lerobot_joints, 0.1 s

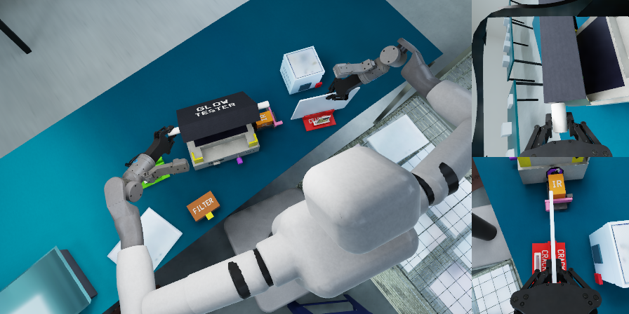R joints 38 70 -54 -78 29 1 67, 408 -316 179, 13 64 -76, 98 -19 0, 5. L joints -7 68 19 -92 6 -35 -26, 487 264 266, 57 -72 -39, -50 7 -87, 23. Camera 64 237 1263, 24 -12 -96, -43 -90 1
{"right_j1.pos": 38.3, "right_j2.pos": 70.1, "right_j3.pos": -54.0, "right_j4.pos": -78.0, "right_j5.pos": 29.5, "right_j6.pos": 1.0, "right_j7.pos": 67.1, "right_grip.pos": 7, "left_j1.pos": -7.4, "left_j2.pos": 67.8, "left_j3.pos": 19.3, "left_j4.pos": -91.8, "left_j5.pos": 6.4, "left_j6.pos": -34.8, "left_j7.pos": -25.8, "left_grip.pos": 32}

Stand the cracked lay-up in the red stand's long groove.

{"right_j1.pos": 38.3, "right_j2.pos": 69.6, "right_j3.pos": -54.4, "right_j4.pos": -77.3, "right_j5.pos": 29.2, "right_j6.pos": 0.6, "right_j7.pos": 66.6, "right_grip.pos": 0, "left_j1.pos": -7.4, "left_j2.pos": 67.8, "left_j3.pos": 19.3, "left_j4.pos": -91.8, "left_j5.pos": 6.4, "left_j6.pos": -34.8, "left_j7.pos": -25.8, "left_grip.pos": 31}
